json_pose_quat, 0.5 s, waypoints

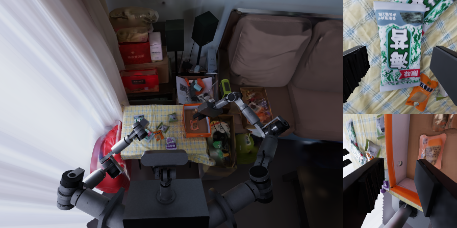R 522 -221 142, 0 58 -81, 0 -81 -58, 36. L 461 170 66, 29 3 -96, 75 -62 21, 72. Camera -88 -15 1307, 48 -2 -88, -4 -100 0
{"right": {"position": [0.522, -0.221, 0.142], "rotation": [0.306, -0.952, -0.002, 0.000], "gripper": 0.036}, "left": {"position": [0.461, 0.170, 0.066], "rotation": [0.050, 0.890, 0.431, 0.139], "gripper": 0.072}}

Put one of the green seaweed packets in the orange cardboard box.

{"right": {"gripper": 0.034}, "left": {"position": [0.471, 0.170, 0.026], "rotation": [0.044, 0.891, 0.431, 0.139]}}
